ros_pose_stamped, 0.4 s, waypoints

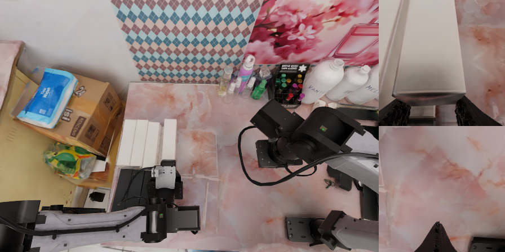R 190 -207 164, 3 0 -100, 6 -100 0, 0. L 165 81 79, 81 2 -58, 1 -100 -2, 41. Camera 63 2 728, 36 2 -93, 3 -100 -1
right_pose: {position: {x: 0.1900, y: -0.2071, z: 0.1639}, orientation: {x: 0.999, y: 0.030, z: 0.016, w: 0.002}}
right_gripper: {position: 0.0000}
left_pose: {position: {x: 0.1650, y: 0.0814, z: 0.0789}, orientation: {x: -0.889, y: 0.000, z: -0.458, w: 0.009}}
left_gripper: {position: 0.0407}

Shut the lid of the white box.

right_pose: {position: {x: 0.1906, y: -0.2065, z: 0.1645}, orientation: {x: 1.000, y: 0.027, z: 0.015, w: 0.001}}
left_pose: {position: {x: 0.1606, y: 0.0913, z: 0.0689}, orientation: {x: -0.890, y: 0.006, z: -0.456, w: 0.008}}
left_gripper: {position: 0.0381}
